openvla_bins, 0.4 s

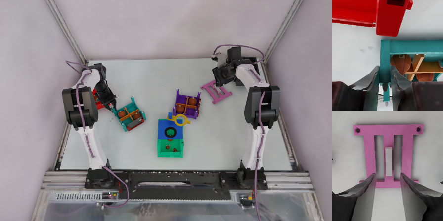R 292 -151 1093, -24 2 97, 87 -44 22, 36. L -281 -8 1064, 9 56 82, 83 -49 25, 14. Camera 968, -3 -50 -87

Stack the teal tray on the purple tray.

128 128 128 128 128 128 108 138 105 98 127 122 122 0
